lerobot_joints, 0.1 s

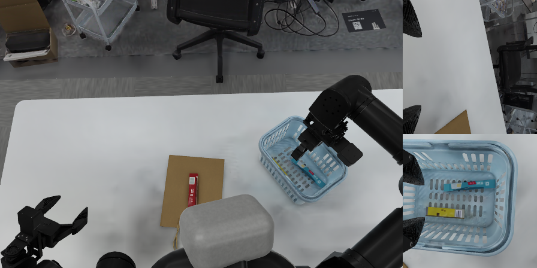R joints 76 -128 -82 -92 62 -89 23, 410 -287 199, -1 1 -100, -63 78 1, 47. L joints 33 7 60 -141 2 46 -77, 265 435 189, 75 -33 -57, -39 -92 3, 92. Camera 23 32 1295, 38 1 -92, -2 -100 -1
{"right_j1.pos": 75.9, "right_j2.pos": -127.6, "right_j3.pos": -82.3, "right_j4.pos": -92.3, "right_j5.pos": 61.5, "right_j6.pos": -89.4, "right_j7.pos": 23.2, "right_grip.pos": 51, "left_j1.pos": 33.0, "left_j2.pos": 7.0, "left_j3.pos": 60.4, "left_j4.pos": -141.0, "left_j5.pos": 1.7, "left_j6.pos": 45.7, "left_j7.pos": -77.2, "left_grip.pos": 100}

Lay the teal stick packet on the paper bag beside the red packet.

{"right_j1.pos": 71.3, "right_j2.pos": -125.4, "right_j3.pos": -78.8, "right_j4.pos": -97.9, "right_j5.pos": 84.2, "right_j6.pos": -89.1, "right_j7.pos": -1.3, "right_grip.pos": 51, "left_j1.pos": 33.0, "left_j2.pos": 7.0, "left_j3.pos": 60.4, "left_j4.pos": -141.0, "left_j5.pos": 1.7, "left_j6.pos": 45.7, "left_j7.pos": -77.2, "left_grip.pos": 100}
